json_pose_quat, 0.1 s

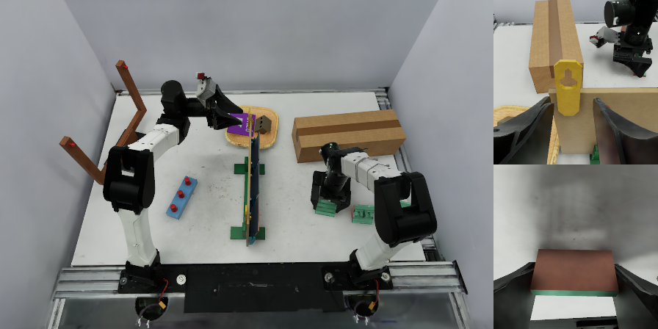R 228 -246 17, 1 0 -100, -22 -98 0, 64. L 434 41 249, -3 -100 1, -100 3 -1, 40. Camera -161 5 959, 51 1 -86, -1 -100 -2
{"right": {"position": [0.228, -0.246, 0.017], "rotation": [0.002, 0.994, -0.109, 0.004], "gripper": 0.064}, "left": {"position": [0.434, 0.041, 0.249], "rotation": [0.508, 0.487, -0.509, 0.496], "gripper": 0.040}}

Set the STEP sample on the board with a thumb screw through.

{"right": {"position": [0.226, -0.246, 0.043], "rotation": [0.002, 0.994, -0.105, 0.002], "gripper": 0.023}, "left": {"position": [0.446, 0.057, 0.234], "rotation": [0.492, 0.525, -0.488, 0.494]}}
